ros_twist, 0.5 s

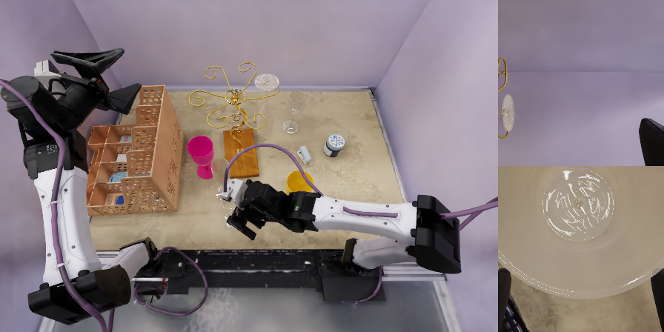R 132 15 110, 30 61 -74, 91 -41 2, 86. L 340 280 471, 94 -34 0, 0 1 100, 87. Camera -112 11 859, 48 -1 -88, 0 -100 0

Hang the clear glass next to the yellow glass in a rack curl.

right_twist: {linear: {x: 0.028, y: 0.063, z: 0.031}, angular: {x: 0.08, y: -0.03, z: 0.02}}
right_gripper: {position: 0.084}
left_twist: {linear: {x: 0.000, y: 0.000, z: 0.000}, angular: {x: 0.00, y: 0.00, z: 0.00}}
left_gripper: {position: 0.087}
